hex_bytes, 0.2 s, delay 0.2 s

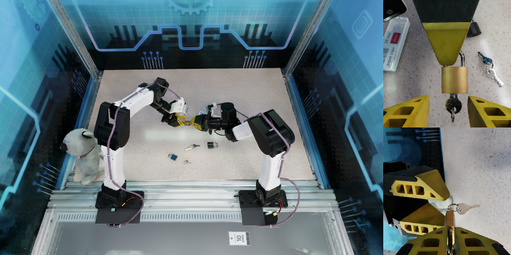R -2 845 523, -95 23 20, 22 97 -8, 3. L -52 846 534, 69 70 -17, -21 -2 -98, 34. Camera 946, -1 86 51, 100 1 0

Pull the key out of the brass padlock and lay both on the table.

800800800800800800FFF7F98098047FA7FF7FAA5B
